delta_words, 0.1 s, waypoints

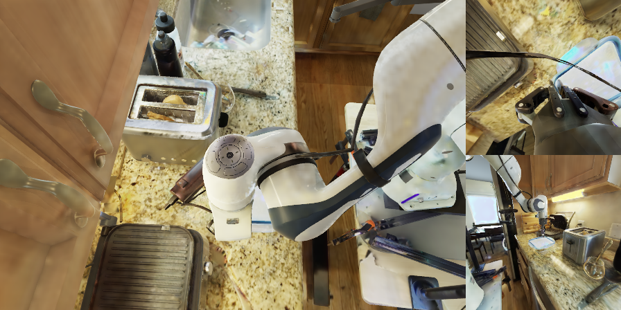R -2 714 195, 0 100 0, 67 0 74, 16. Camera 828, 0 89 46, 100 0 0

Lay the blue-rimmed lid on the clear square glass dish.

R left 6 down 25 tipaway 0 close 16
